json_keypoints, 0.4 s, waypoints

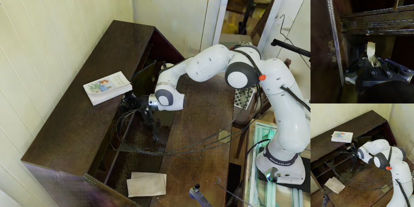R 803 -84 81, 96 5 -29, 28 2 96, 26. Camera 378 709 1137, 18 -61 -77, -96 -29 0
{"arm": {"points": [688.5, -90.2, 115.7, 796.8, -84.2, 59.4, 809.9, -83.3, 103.5]}}

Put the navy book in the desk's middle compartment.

{"arm": {"points": [687.5, -90.0, 113.6, 792.5, -84.1, 46.5, 812.1, -82.8, 111.9]}}
